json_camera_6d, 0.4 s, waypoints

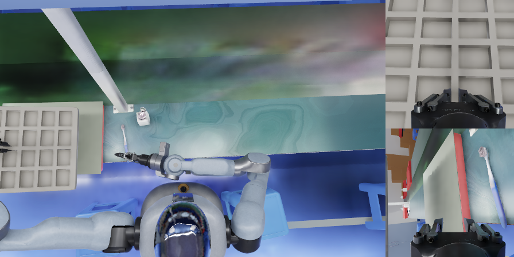R -340 124 1309, -91 -11 40, 36 26 89, 39. L -721 78 1113, 14 19 97, 5 98 -20, 14. Camera 1429, 4 -20 -98
{"right": {"position": [-0.340, 0.124, 1.309], "rotation": [0.199, -0.959, 0.202, 0.362, 0.264, 0.894], "gripper": 0.039}, "left": {"position": [-0.721, 0.078, 1.113], "rotation": [0.989, -0.073, -0.127, 0.047, 0.979, -0.198], "gripper": 0.014}}

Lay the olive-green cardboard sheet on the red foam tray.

{"right": {"position": [-0.336, 0.128, 1.303], "rotation": [0.196, -0.960, 0.200, 0.356, 0.260, 0.898], "gripper": 0.040}, "left": {"position": [-0.720, 0.076, 1.115], "rotation": [0.989, -0.074, -0.127, 0.047, 0.979, -0.198], "gripper": 0.000}}
